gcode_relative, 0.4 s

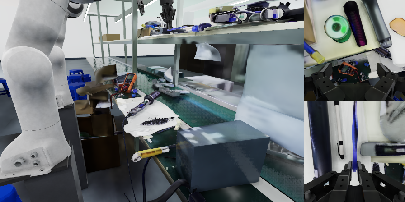R 644 -31 498, 17 -1 -98, 3 -100 1, 10. L 629 350 616, 23 -6 -97, -27 -96 0, 85. Camera 147 -904 399, 38 86 -34, 91 -41 0

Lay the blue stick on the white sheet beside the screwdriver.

T1 G91 G1 X0.9 Y0.5 Z-6.9 A-0.1 B0.9 C0.2 S0.2
T2 G91 G1 X0.0 Y0.0 Z0.0 A0.0 B0.0 C0.0 S85.0
